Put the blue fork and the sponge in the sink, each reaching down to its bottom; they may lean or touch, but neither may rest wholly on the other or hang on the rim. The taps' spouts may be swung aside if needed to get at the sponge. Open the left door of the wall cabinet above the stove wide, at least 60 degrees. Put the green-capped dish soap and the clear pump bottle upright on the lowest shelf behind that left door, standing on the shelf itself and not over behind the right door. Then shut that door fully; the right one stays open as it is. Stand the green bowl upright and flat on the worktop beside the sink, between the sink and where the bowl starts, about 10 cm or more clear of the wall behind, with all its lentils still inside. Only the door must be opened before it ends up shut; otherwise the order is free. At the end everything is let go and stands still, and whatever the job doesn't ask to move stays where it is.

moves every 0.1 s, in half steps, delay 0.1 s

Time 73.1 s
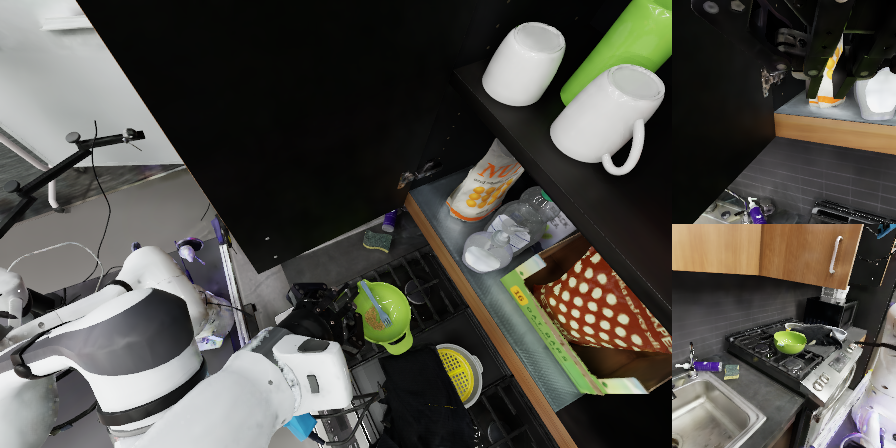C563 R504633286545565561425491565016e365639250

R422490500479512521500
R419490499479512523500
R410486499478512526500
R428492499480510522500
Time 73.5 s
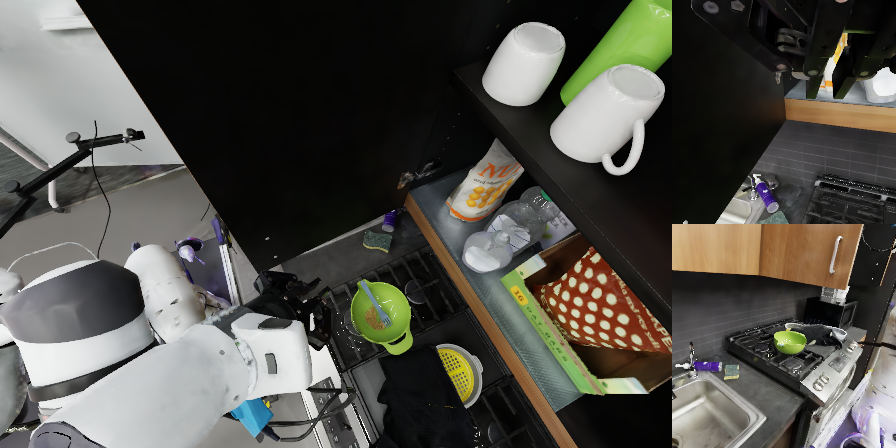C563 R492629287542573554428490569016e360638255

R427490500480512522493
R424490499479512523493
R413484500476514527494
R432488501479512523500
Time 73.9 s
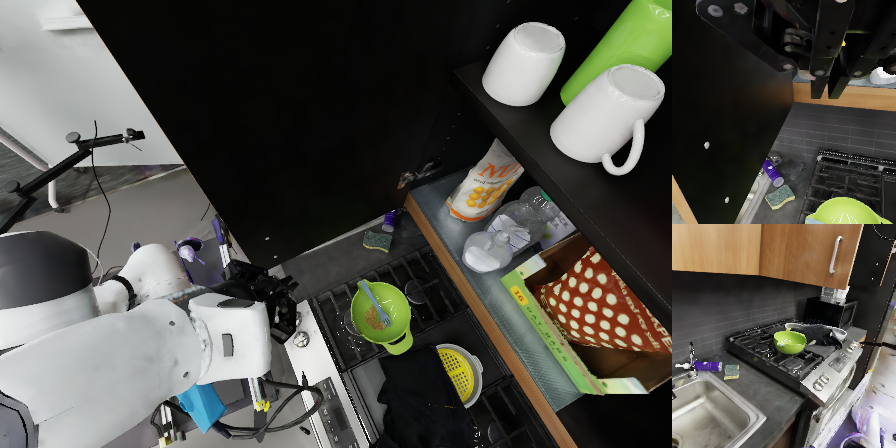C563 R481625287537580548432488573009e357637259

R432486501479512523500
R430486502477514524500
R422482504476516527500
R441486505479514523500
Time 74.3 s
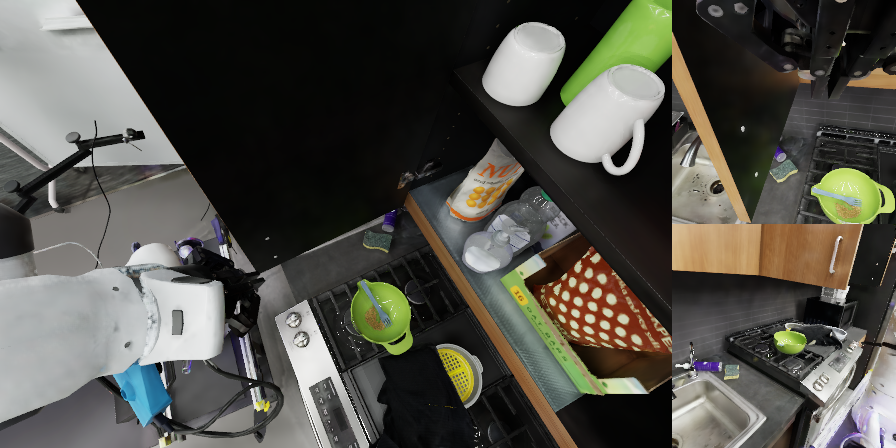C563 R469620287532585541436488576009e355636263

R441482510478518522491
R440478515477520524491
R429474521475524525494
R446480518479520521500
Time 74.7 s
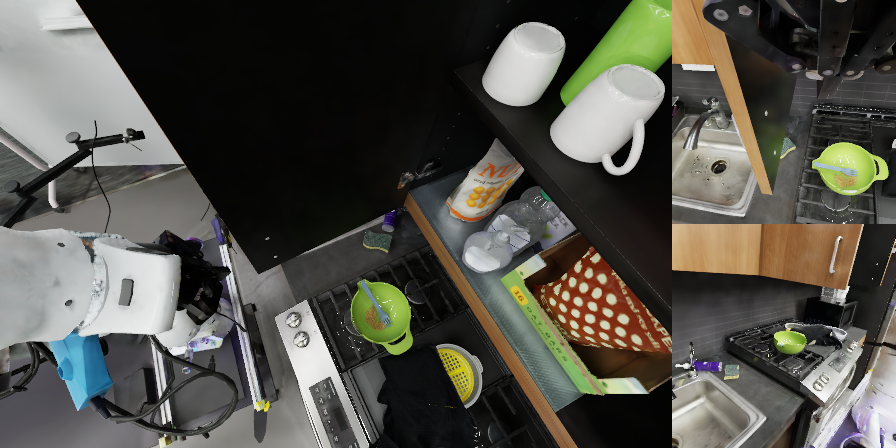C563 R458616288528590533443489581000e354634267

R451476527480526518500
R450474534480530518500
R445470544480534518499
R448466559478538514499
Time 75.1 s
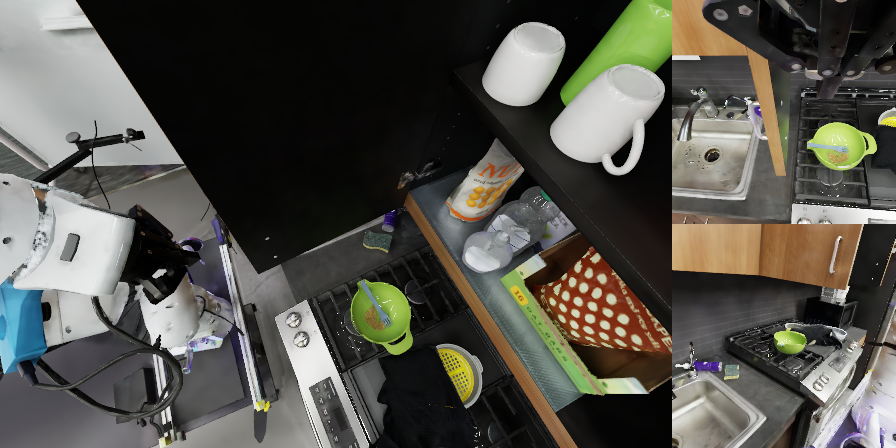C563 R448610292527594523453491588000e354632273

R453464567479542512499
R465470565483538510499
R476472573485542506499
R485474579487546505499
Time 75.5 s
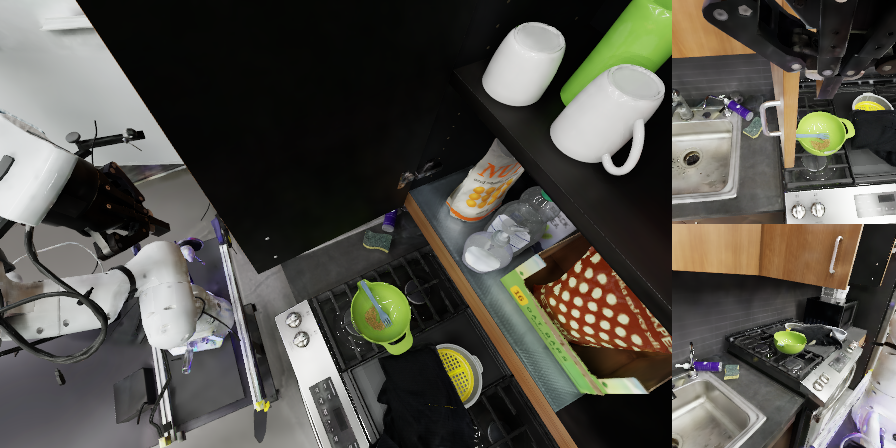C563 R440604301529595511470498595000e352630281

R494484567490536506499
R506490572490540503499
R519494576493544499499
R540504581493548492499
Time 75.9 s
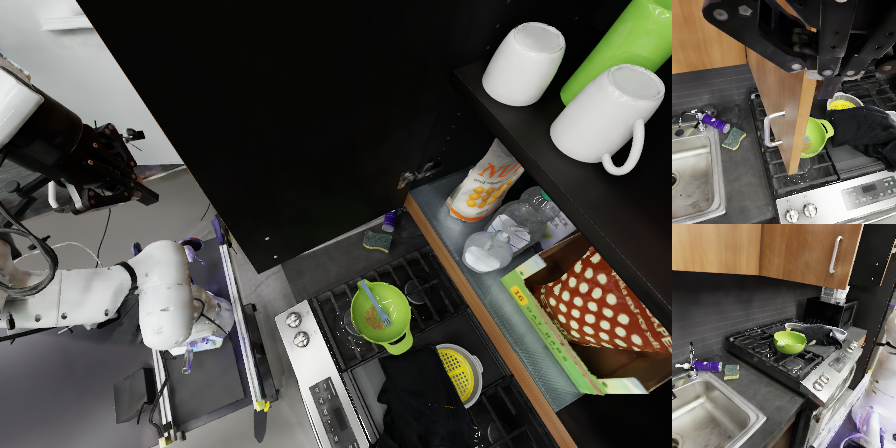C563 R437599310534594501489503599000e351628289

R561510585493550488499
R583524575493548483499
R598540562493546483499
R592546543493536488499
